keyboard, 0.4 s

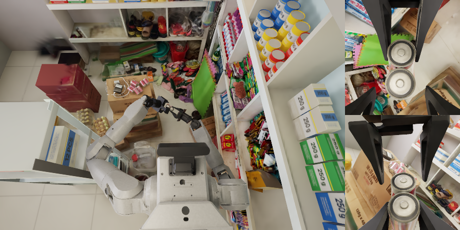R 13 1200 562, -81 4 58, 49 -49 72, 33. L -34 1183 582, 56 79 24, -46 54 -70, 59. Camera 1358, 1 92 39, 100 -1 0

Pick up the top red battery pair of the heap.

R> d45 f2 s9 k2 e9 j3 x15 L> a22 f1 w13 i1 q11 l4
